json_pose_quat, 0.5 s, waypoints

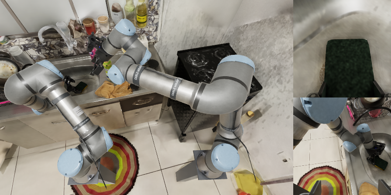R 441 288 412, -4 67 -75, 100 6 -1, 88. L 667 587 -109, 45 -29 -85, -54 -84 0, 71. Camera -128 30 1039, 52 -3 -85, -3 -100 2
{"right": {"position": [0.441, 0.288, 0.412], "rotation": [0.261, -0.642, -0.678, -0.243], "gripper": 0.088}, "left": {"position": [0.667, 0.587, -0.109], "rotation": [0.079, 0.921, -0.272, 0.267], "gripper": 0.071}}

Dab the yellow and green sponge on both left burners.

{"right": {"rotation": [0.260, -0.643, -0.678, -0.243]}, "left": {"position": [0.668, 0.587, -0.100], "rotation": [0.080, 0.922, -0.272, 0.263], "gripper": 0.026}}
